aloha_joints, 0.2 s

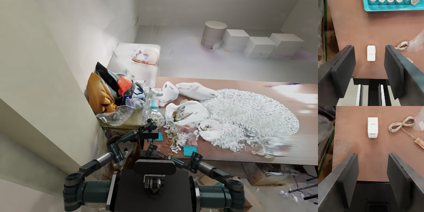R joints -55 107 24 -77 0 95 66, 392 61 52, 46 1 -89, 3 -100 0, 31. L joints -134 -105 148 -61 -36 101 -61, 484 65 72, -13 0 -99, 3 -100 -1, 32. Camera -123 -5 1278, 66 0 -75, 3 -100 3
[-2.335, -1.835, 2.588, -1.065, -0.625, 1.761, -1.062, 0.41, -0.963, 1.871, 0.420, -1.342, 0.005, 1.665, 1.149, 0.39]

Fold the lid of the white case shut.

[-2.361, -1.848, 2.578, -1.037, -0.634, 1.768, -1.051, 0.40, -0.962, 1.876, 0.417, -1.359, 0.008, 1.689, 1.150, 0.40]
